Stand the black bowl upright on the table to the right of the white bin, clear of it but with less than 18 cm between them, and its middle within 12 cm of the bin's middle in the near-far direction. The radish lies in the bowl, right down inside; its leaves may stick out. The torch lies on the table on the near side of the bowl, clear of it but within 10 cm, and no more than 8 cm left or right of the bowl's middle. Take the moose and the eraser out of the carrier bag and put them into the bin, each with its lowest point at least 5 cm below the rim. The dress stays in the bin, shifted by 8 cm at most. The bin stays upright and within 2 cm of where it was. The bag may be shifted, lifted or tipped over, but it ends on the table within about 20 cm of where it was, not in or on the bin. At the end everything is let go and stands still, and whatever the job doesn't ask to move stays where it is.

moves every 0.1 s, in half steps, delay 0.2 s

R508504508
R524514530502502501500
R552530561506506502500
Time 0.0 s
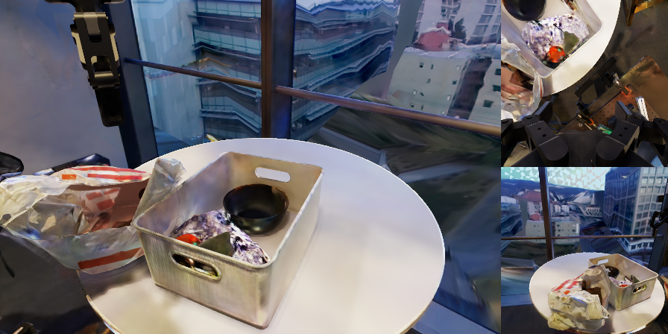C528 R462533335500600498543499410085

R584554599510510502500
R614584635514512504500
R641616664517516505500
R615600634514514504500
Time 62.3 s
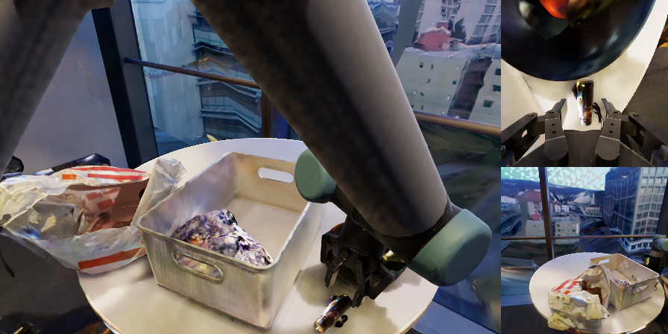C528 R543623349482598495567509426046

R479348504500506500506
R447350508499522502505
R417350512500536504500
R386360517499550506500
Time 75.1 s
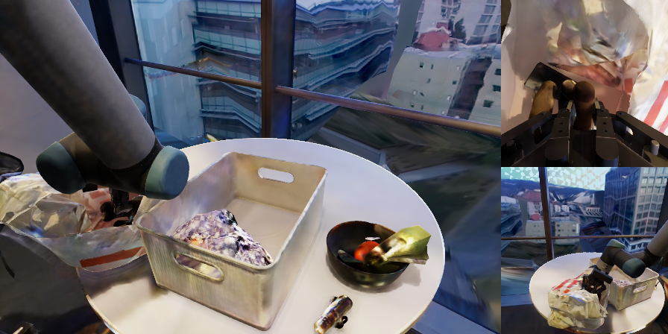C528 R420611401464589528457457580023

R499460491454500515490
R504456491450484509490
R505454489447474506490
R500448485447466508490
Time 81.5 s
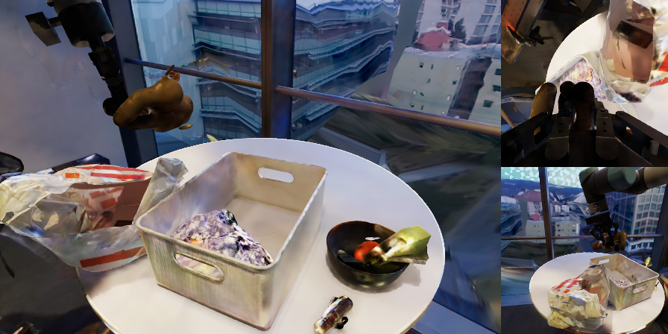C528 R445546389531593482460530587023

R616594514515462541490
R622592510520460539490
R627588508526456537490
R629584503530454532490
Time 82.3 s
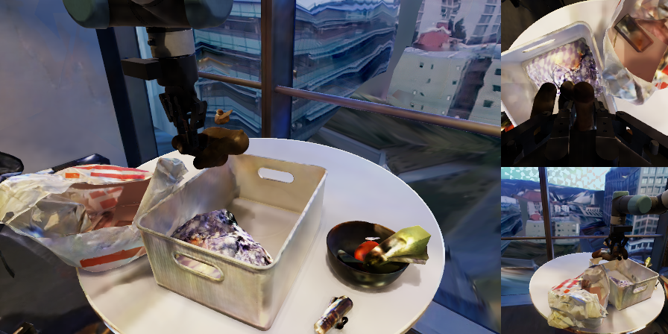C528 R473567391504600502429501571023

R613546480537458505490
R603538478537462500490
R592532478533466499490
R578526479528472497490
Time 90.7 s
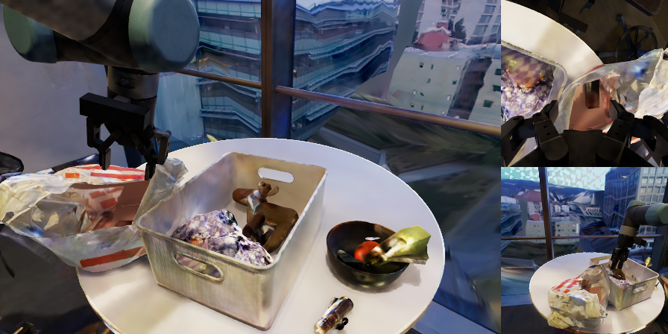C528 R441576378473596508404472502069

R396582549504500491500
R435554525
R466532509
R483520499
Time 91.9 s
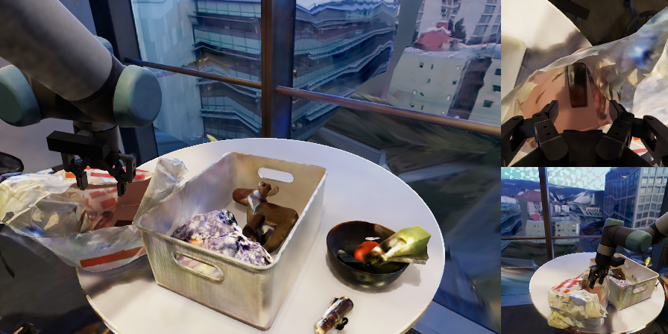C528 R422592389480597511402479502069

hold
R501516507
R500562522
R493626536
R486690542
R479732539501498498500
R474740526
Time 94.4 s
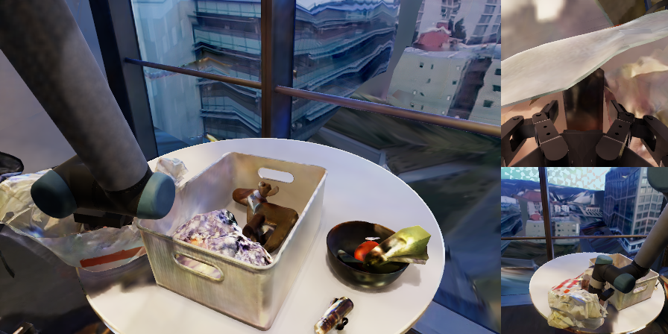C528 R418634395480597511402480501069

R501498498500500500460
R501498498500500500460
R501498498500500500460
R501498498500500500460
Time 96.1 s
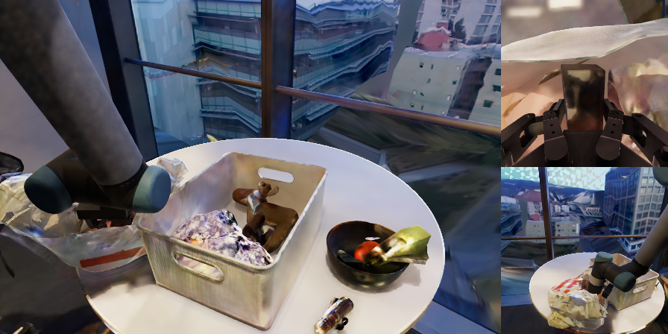C528 R420629397486598516402489482051

R511460531518460479490
R511460531519458480490
R511460531519458480490
R509460525517460481490
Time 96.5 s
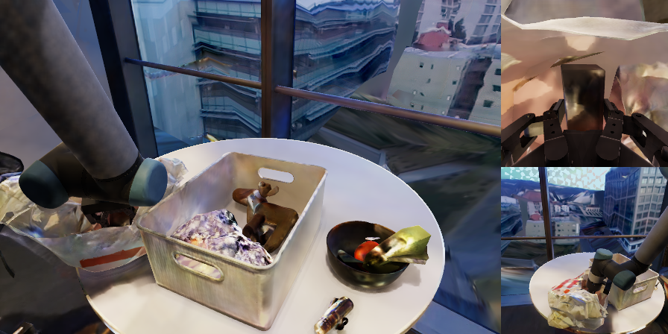C528 R421625400490598520406498466051

R507462520515460480490
R504464510496468483490
R505468504481474488490
R503468497465480490490
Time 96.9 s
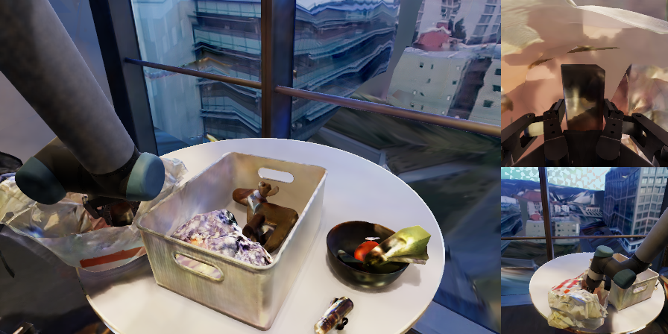C528 R422620403494597525413508451051

R502468494456486490490
R502468490452488490490
R501466487450488490490
R502466486449488491490
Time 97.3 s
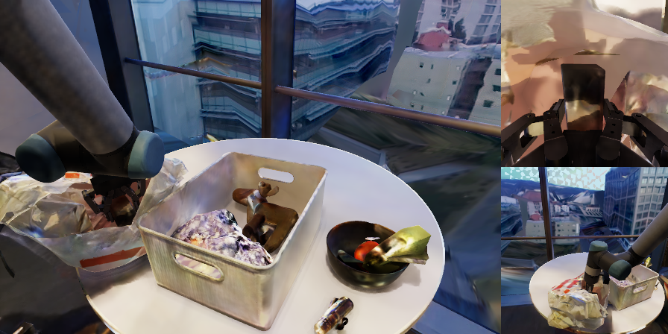C528 R423617403497599514418505442051

R500466485449488491490
R500466485449490491490
R500468485447490491490
R500470485447490491490
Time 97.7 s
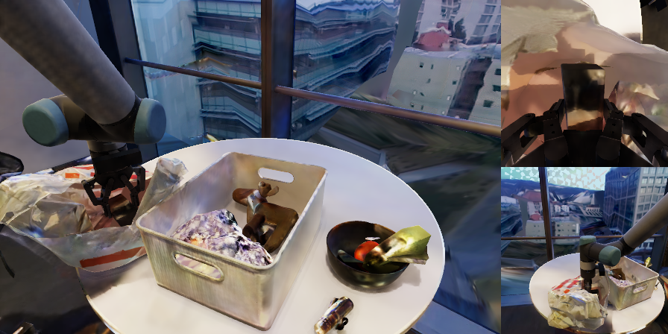C528 R423613401500600492421496439051

R500470485447490491490
R501472483447488491490
R501472483447488491490
R502458470450498485490
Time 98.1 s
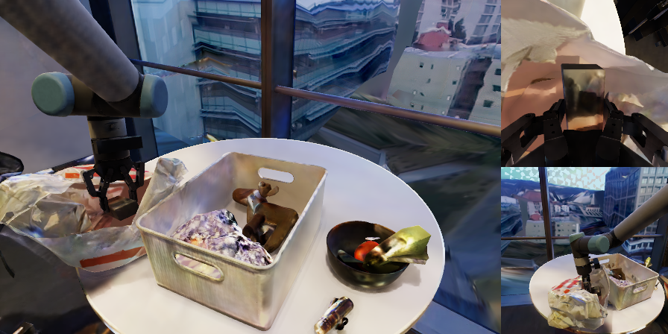C528 R424609399504596471423485438051

R505444458451506482490
R506428446453514473490
R508418436454520470490
R507412431457524469490
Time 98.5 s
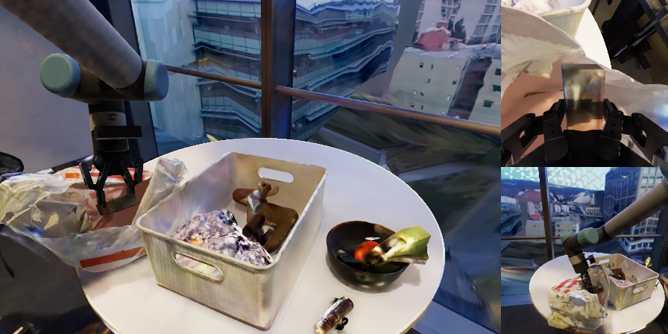C528 R424604395510587452423476441051

R507408431459524468490
R506396440484524480490
R504384450508524491490
R502374460532522503490
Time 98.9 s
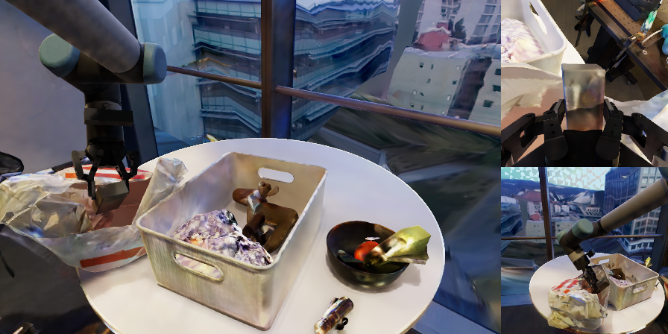C528 R425593387514575436415476453051

R501368466548522510490
R513368469552526511490
R526368470550530510490
R564374473536540507490
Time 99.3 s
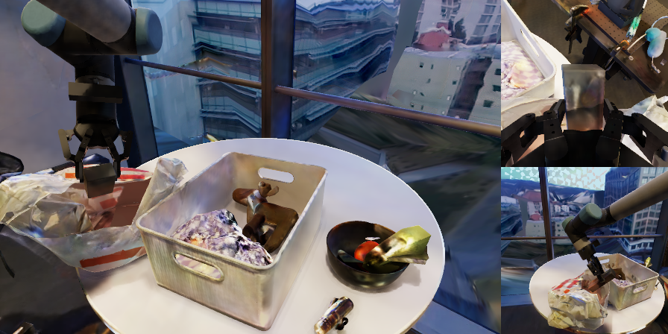C528 R426579381509581441411480459051

R598380474524550504490
R625386477513558499490
R645390477507562499490
R616416484503550497490
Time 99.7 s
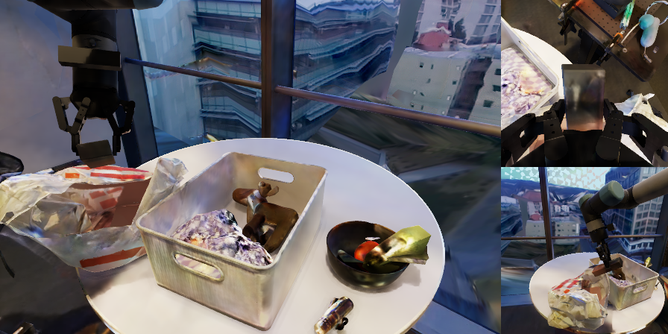C528 R432563378498589455406483471050

R581442489501534498490
R545466495501520498490
R524482499500510500490
R512490503
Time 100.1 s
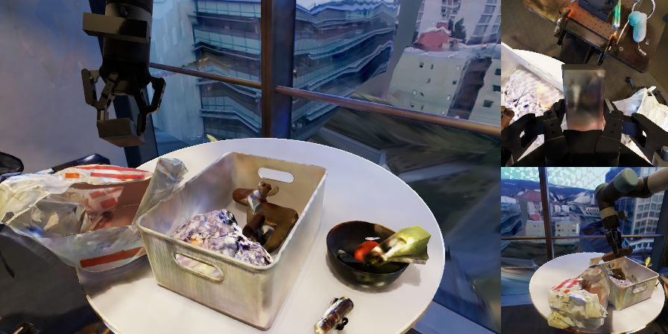C528 R446553376489590458402484491050

R506494502
R503496503
hold
hold
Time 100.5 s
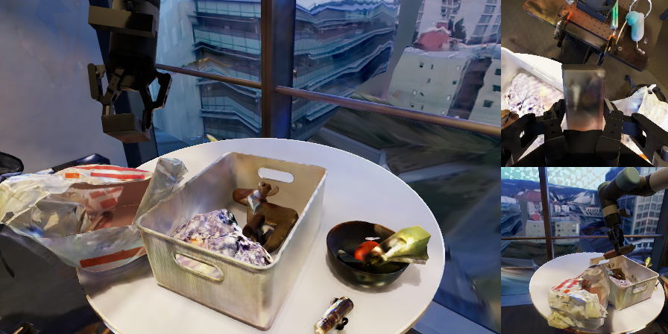C528 R448551375488590458401484494050

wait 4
R500506500501502498490
R507516505501510498490
R518532510502522494490
R533552514505536493490
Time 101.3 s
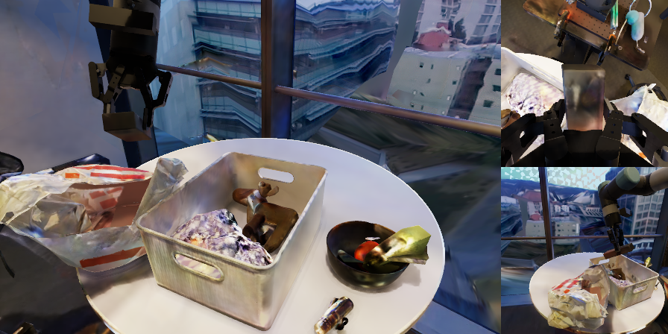C528 R448551376488590459401484494050

R549574518506552492490
R564594523507566490490
R577612524507580488490
R590626523507592488490
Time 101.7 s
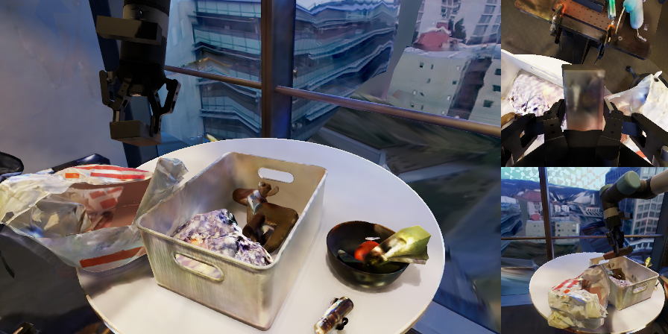C528 R452556378486592463401487507050

R598638520507602488490
R607646515507612490490
R612650506507618490490
R616650499506624492490
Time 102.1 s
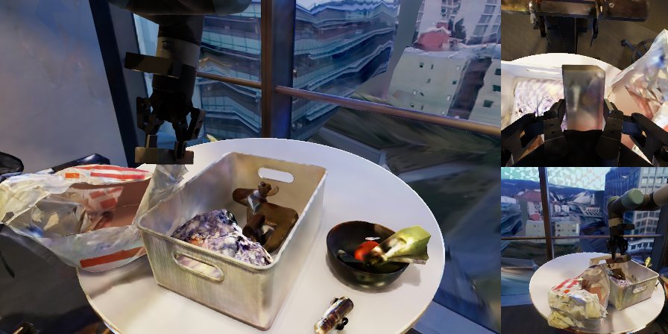C528 R462570381479594473409491541050

R617648491505628493490
R614644481505628498490
R609638473504628500490
R604628466505624504490
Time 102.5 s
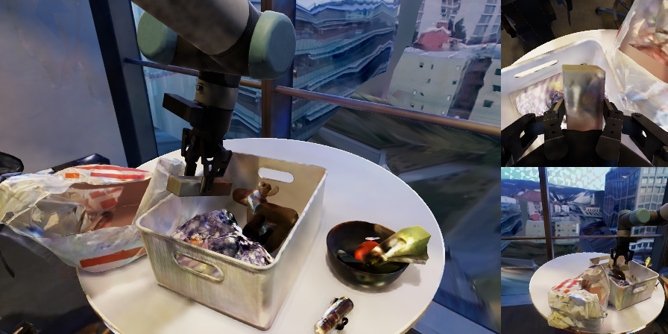C528 R476587382473595488440493580050

R595618460504620506490
R588606457505614509490
R578594455504606510490
R567582455504598510490
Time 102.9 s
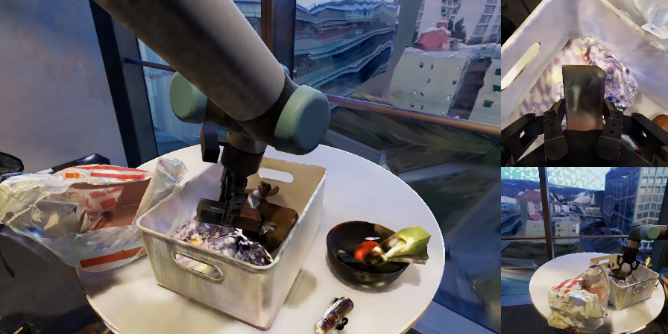C528 R489602379471595506488490599050

R556568456504586510490
R545556460504572510490
R534544467502558510490
R524532473501542507490
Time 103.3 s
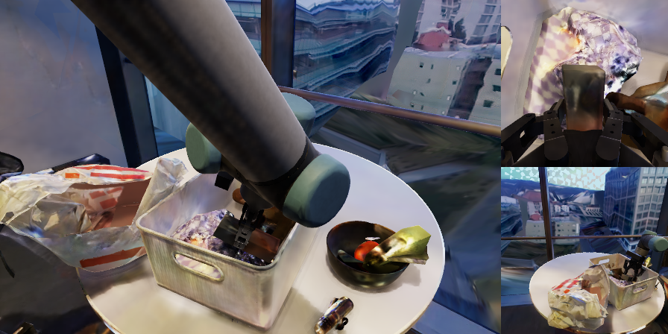C528 R497612375473594520529489595050

R514522482502526505490
R505514487501516503490
R501510492501508503490
R499506493
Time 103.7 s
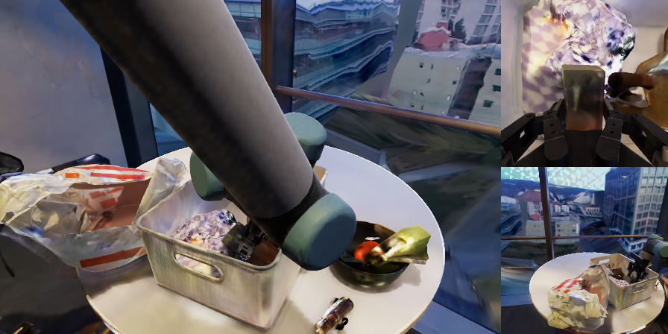C528 R501616372474593526547488587050

R498506495
R498504495
R497504497
hold
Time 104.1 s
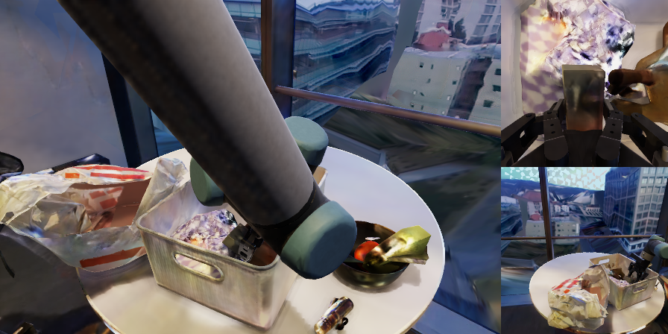C528 R502617371475593527550488586050

hold
hold
R500500500498500499518
R500498500498500499518
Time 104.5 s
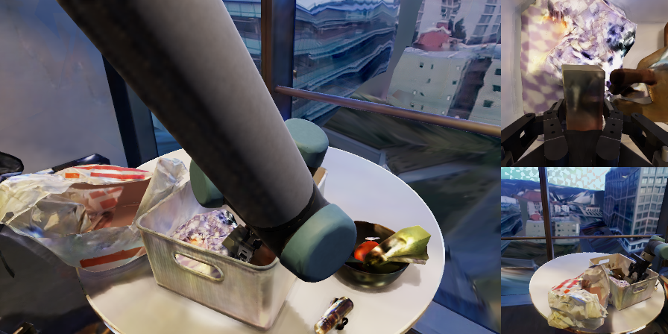C528 R501617371474593527550489586050

R500498500498500499518
R499498502500500500518
R501498503500500500516
R501498503
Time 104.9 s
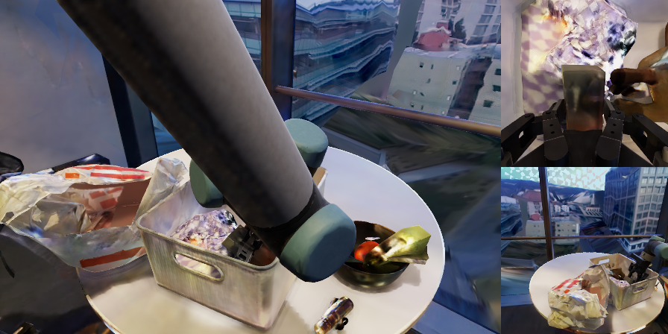C528 R501617370474593527550489586060

R503498503
R503498503
R503498503
hold
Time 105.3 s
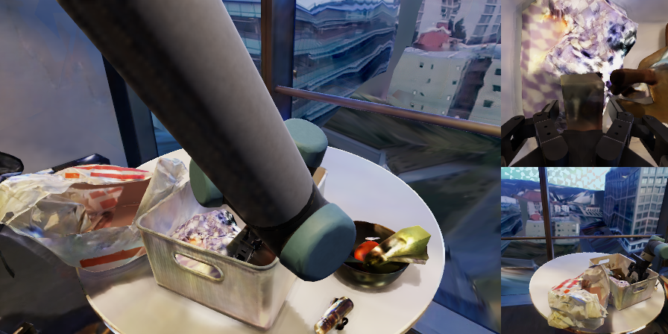C528 R501617370474593527550489586068

hold
hold
R495456496
R493412491
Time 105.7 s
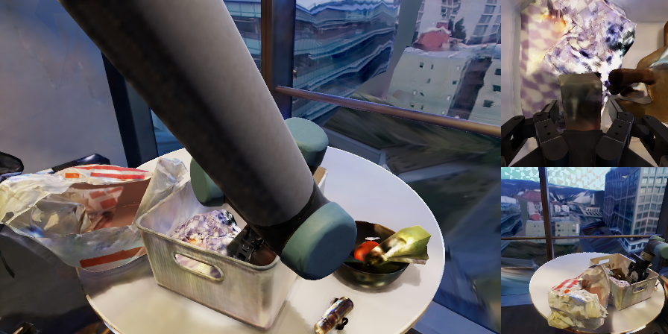C528 R501617371474593527550489586068

R484368496
R480340500
R476326510
R471318518
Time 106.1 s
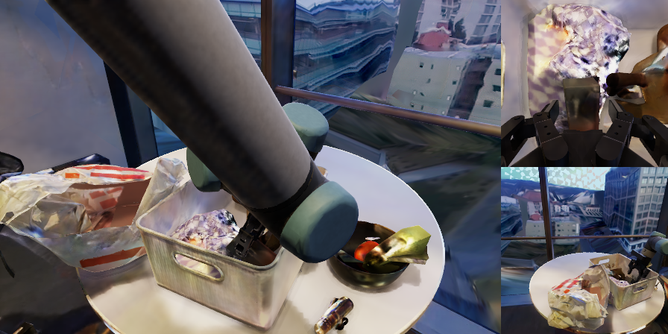C528 R500609370474593527550490586068

R476360516
R472358519
R472356521
R478386517
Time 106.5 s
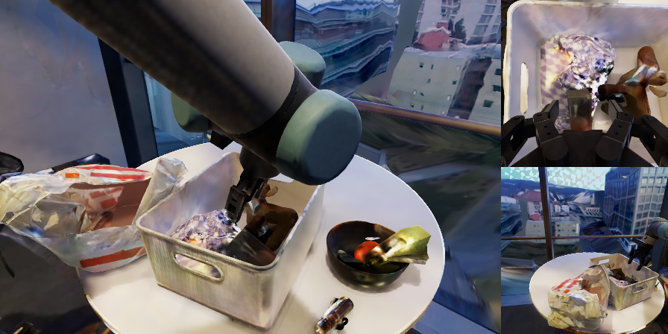C528 R497590372474593527550490586068

R485416511
R491448507
R495472502
R497484501
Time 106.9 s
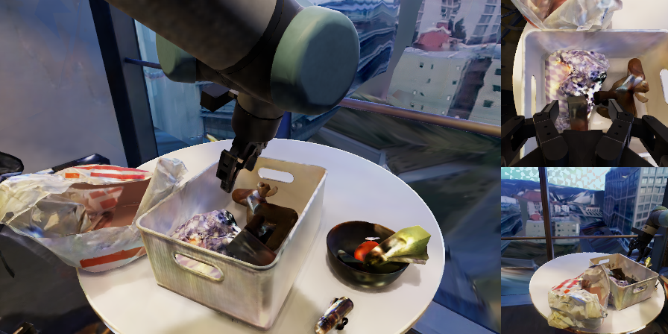C528 R495576374474593527550490586068

R500490500
R500494500
hold
hold
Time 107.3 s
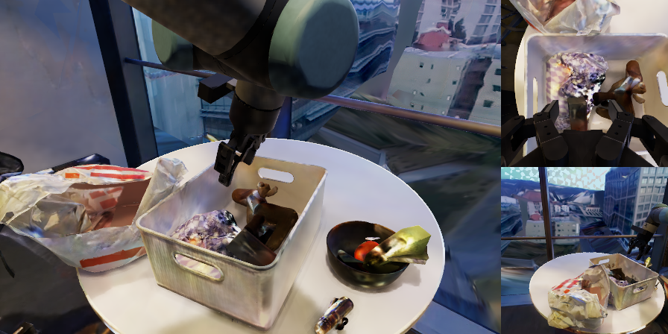C528 R494574374474593527550489586068

hold
hold
hold
hold
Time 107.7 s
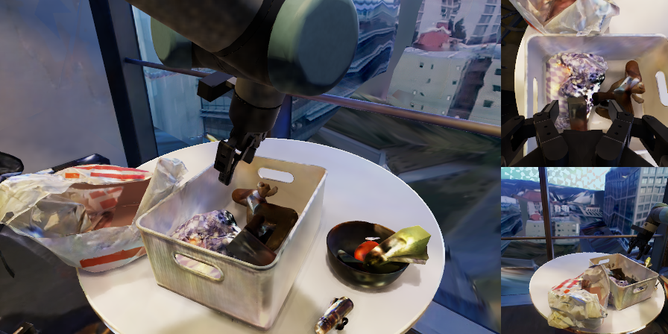C528 R494573374474593527550489586068

hold
hold
hold
hold
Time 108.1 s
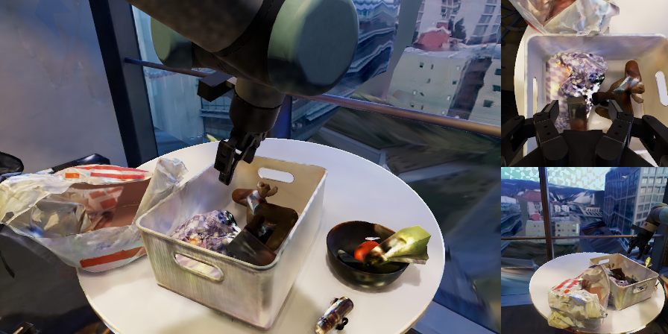C528 R495573374474593527550489586068

hold
hold
hold
hold
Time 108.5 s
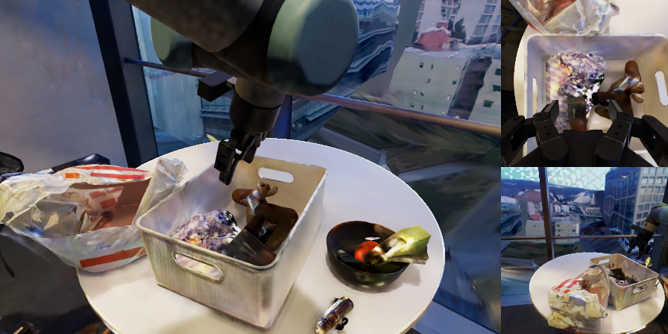C528 R495573374474593527550489586068

hold
hold
hold
hold
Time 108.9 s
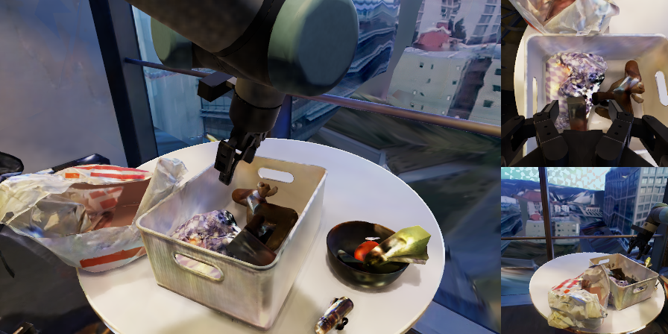C528 R495573374474593527550489586068

done
